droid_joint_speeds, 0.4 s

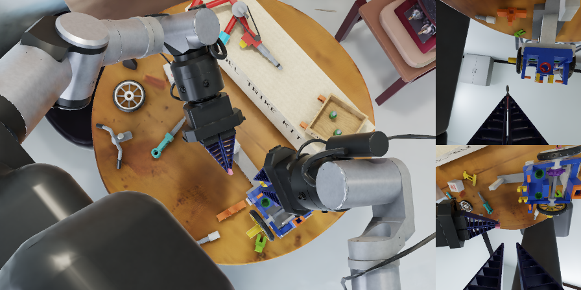R joints -50 -31 44 -90 -74 88 -25, 289 -17 281, -21 36 -91, -25 -92 -31, 21. L joints -47 30 -62 -34 132 79 30, 270 53 206, -35 -79 -50, 94 -30 -17, 5. Camera 166 -33 1312, 11 12 -99, 74 -67 0

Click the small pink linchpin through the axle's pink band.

[0.00, 0.00, 0.00, 0.00, 0.00, 0.00, 0.00, 0.79, 0.11, 0.01, 0.09, -0.17, 0.15, -0.07, -0.23, 1.00]
